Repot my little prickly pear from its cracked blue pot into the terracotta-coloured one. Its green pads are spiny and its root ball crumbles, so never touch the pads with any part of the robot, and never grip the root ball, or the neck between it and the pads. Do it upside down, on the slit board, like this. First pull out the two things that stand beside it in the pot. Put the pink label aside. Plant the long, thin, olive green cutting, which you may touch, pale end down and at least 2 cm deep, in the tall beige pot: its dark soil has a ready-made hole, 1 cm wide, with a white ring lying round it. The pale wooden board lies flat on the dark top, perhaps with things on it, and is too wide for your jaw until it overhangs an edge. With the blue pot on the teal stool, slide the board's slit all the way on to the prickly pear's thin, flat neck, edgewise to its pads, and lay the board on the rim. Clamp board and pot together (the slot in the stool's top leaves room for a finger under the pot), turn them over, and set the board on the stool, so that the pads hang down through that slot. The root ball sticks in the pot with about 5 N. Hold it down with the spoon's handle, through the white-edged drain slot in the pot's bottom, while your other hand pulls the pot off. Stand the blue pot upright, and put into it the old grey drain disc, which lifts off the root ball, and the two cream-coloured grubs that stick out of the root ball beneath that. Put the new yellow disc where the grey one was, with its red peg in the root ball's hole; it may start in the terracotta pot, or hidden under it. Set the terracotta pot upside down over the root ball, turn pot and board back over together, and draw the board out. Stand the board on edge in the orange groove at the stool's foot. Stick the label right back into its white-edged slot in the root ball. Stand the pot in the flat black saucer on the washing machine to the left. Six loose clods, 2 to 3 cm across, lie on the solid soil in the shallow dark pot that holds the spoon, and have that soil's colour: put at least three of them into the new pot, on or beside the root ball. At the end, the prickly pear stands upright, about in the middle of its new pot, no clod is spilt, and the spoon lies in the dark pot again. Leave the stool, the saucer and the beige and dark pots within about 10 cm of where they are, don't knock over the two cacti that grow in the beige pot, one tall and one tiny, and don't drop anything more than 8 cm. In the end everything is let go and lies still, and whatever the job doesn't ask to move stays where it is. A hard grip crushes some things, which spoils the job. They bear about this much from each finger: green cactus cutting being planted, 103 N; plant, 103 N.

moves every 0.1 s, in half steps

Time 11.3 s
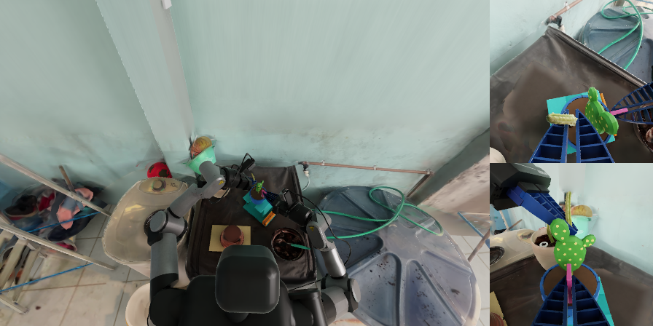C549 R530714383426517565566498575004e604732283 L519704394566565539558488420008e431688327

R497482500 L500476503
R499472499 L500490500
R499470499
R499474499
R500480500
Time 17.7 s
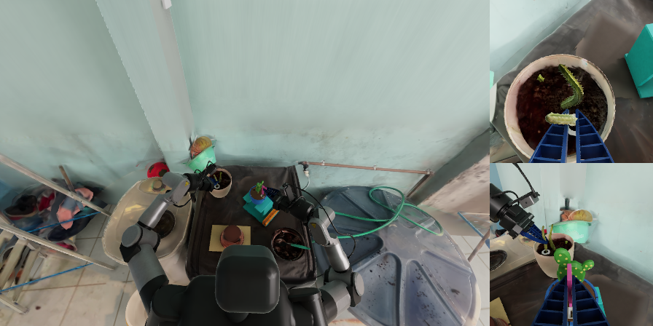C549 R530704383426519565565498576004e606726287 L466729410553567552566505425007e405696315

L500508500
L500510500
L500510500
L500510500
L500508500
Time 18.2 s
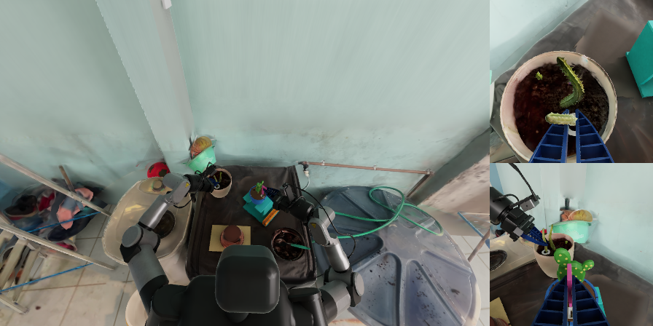C549 R530704383426519565565498576004e606726287 L466731410553567552566505425007e405697315

L500504500
hold
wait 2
L500500500500500500514
L500500500500500500514
L500500500500500500510
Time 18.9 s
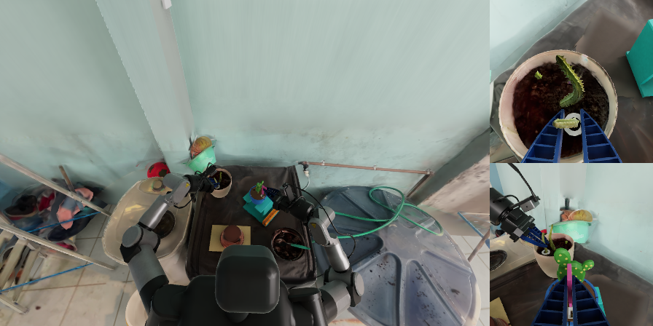C549 R530704383426519565565498576005e606726287 L466732410553567552566505425019e405697315

hold
hold
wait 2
L484476471502504496500
L466450444502506493500
L475464433507506487500
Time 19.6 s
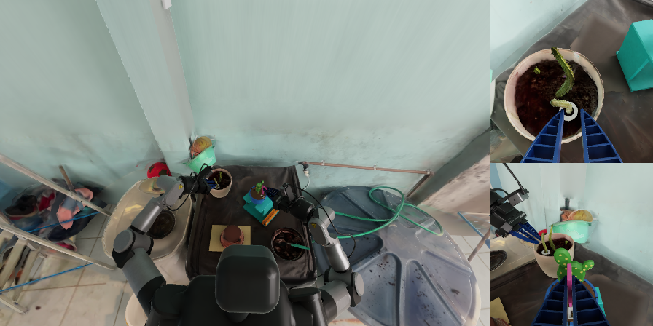C549 R530704383426519565565498576005e606726287 L463726403558563551564504423019e399696309

L503494431513510482500
L512516437510510482500
L514516442515510486540
L521516438520510486540
L520518445517508489540
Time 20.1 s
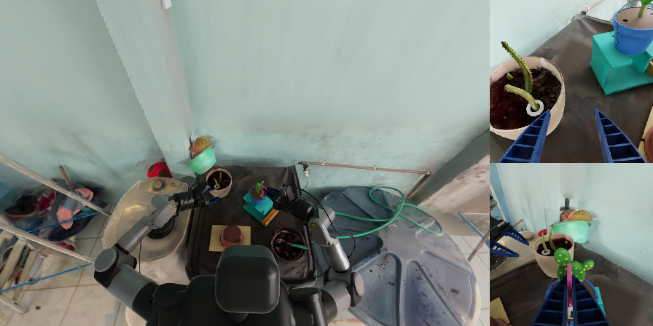C549 R530704383426519565565498576005e606726287 L468728388571546554557508418058e387702294

L521522447517508492540
L530520444521510493538
L528524446519508493522
L528526448516506496507
L531528446516506499500
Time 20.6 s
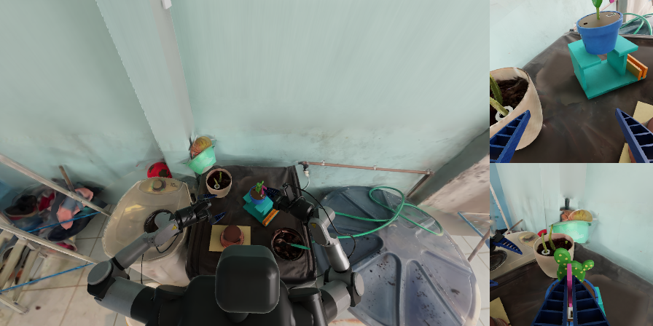C549 R530704383426519565565498576005e606726287 L475733375577532556551521417101e383708283

L536530442517508500500
L522522460510506499500
L521524458501504499500
L525526451499504501500
L531534440498506504500
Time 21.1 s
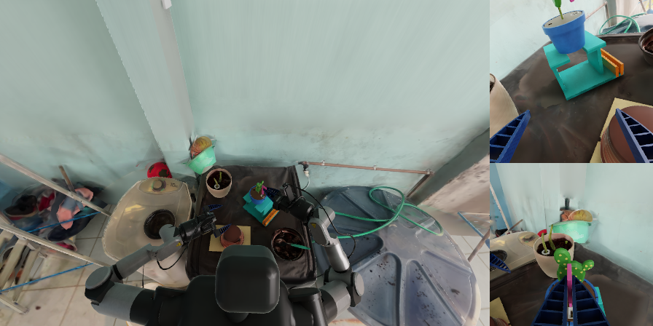C549 R530704383426519565565498576005e606726287 L482739362579529554547527416101e382710277

L519522462
L517520462490502501500
L514522459483502502500
L514520459486502502500
L511518468487500501500e503518486
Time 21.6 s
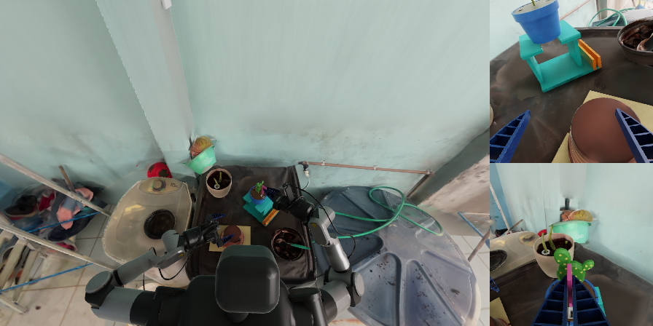C549 R530704383426519565565498576005e606726287 L486745352580536549545519413101e382713274

L506512478490500501500
L503508483490500501500
L502508484487500501500
L502508484490500501500
L500506489493498501500
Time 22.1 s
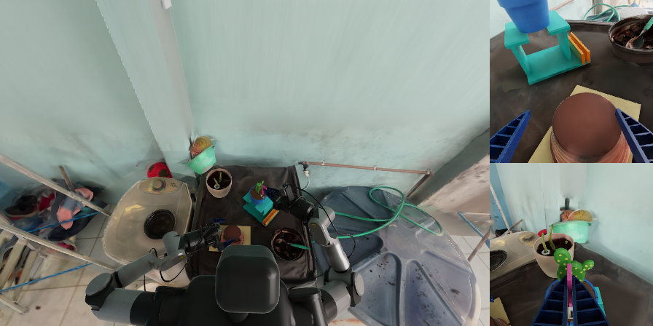C549 R530704383426519565565498576005e606726287 L488747347579541546545511412101e382714273

L502504490493498501500
L502504490492500500500
L500504492493500501500
L499504493493500501500
L502502493
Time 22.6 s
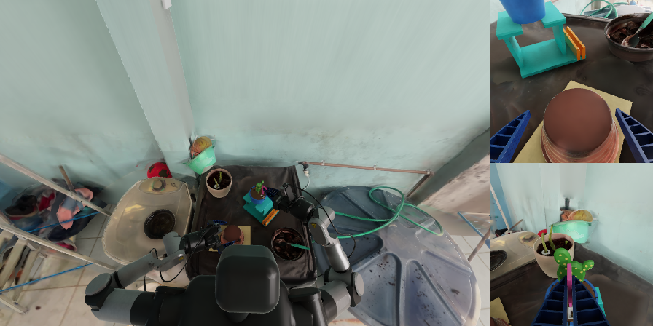C549 R530704383426519565565498576005e606726287 L488749345579544543546505411101e382714273

hold
hold
hold
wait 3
L506508503496500501500
L513516505
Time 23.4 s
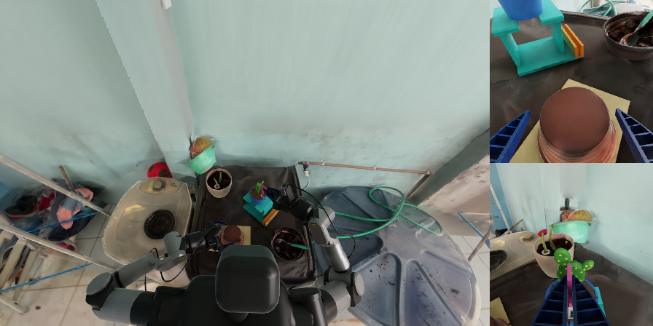C549 R530704383426519565565498576005e606726287 L489750344579545542545504411101e383715274

L515516507496500501500
L513514505
L508510506
L504508504
L501508504
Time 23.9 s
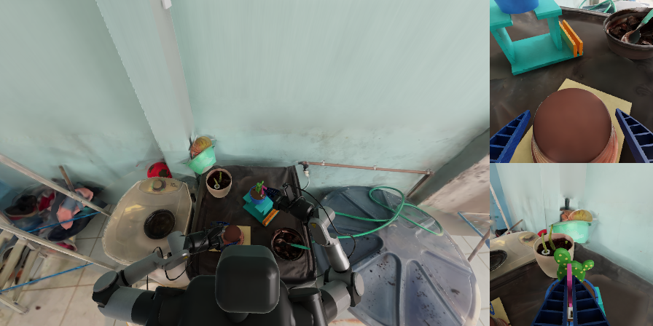C549 R530704383426519565565498576005e606726287 L491753345579546541545502411101e385719276

L503508506
L504508504
L504508504
L504510504
L501508504
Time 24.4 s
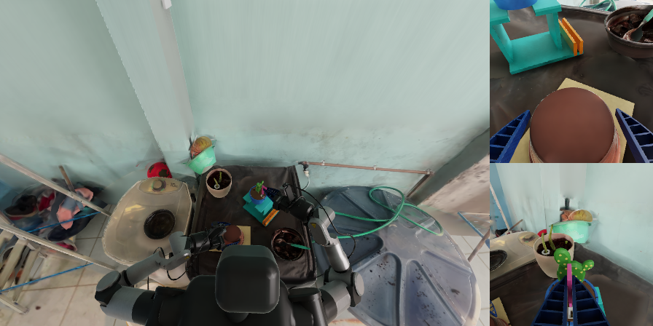C549 R530704383426519565565498576005e606726287 L492755346579546541545502411101e386721276

L500502503499500501460
L500500503499500501460
L500500503500500500460
L499500501500500500460
L499500501500498500460
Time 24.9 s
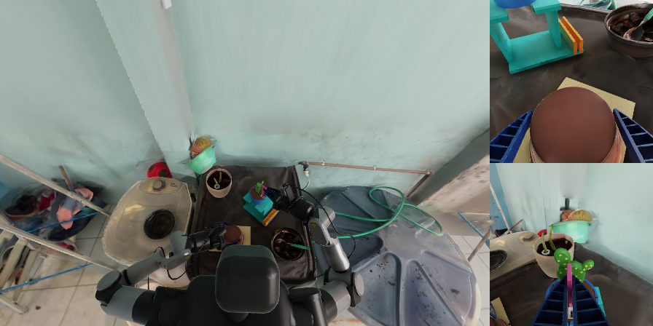C549 R530704383426519565565498576005e606726287 L492755346578547541546502411096e386721277

hold
hold
hold
hold
L501486499
L500470500
